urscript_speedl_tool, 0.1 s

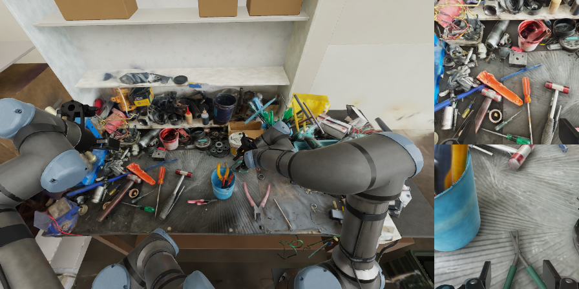R 82 855 586, -64 76 -10, -19 -3 98, 58. L -395 502 416, -1 88 47, 100 0 1, 87. Camera 923, -2 76 65, 100 2 0

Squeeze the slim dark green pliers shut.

speedl(in_tool([0.002, -0.001, -0.003, 0.00, 0.00, 0.00]), a=5) # right
rq_move(87) # right
speedl(in_tool([0.000, 0.000, 0.000, 0.00, 0.00, 0.00]), a=5) # left
rq_move(0) # left
